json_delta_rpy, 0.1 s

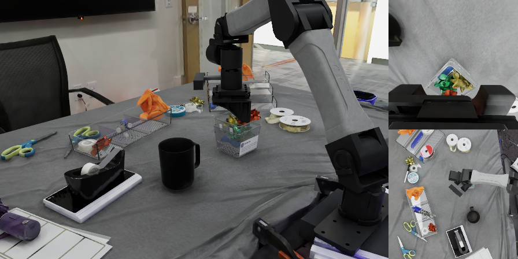R 381 -163 97, -2 0 -100, 67 -75 -1, 42. Camera -168 542 440, 68 -62 -39, -68 -73 -2

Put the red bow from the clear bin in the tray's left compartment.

{"arm": {"position": {"x": 1.4, "y": -0.6, "z": 9.0}, "rotation": {"roll": -0.3, "pitch": -1.2, "yaw": 0.0}}}
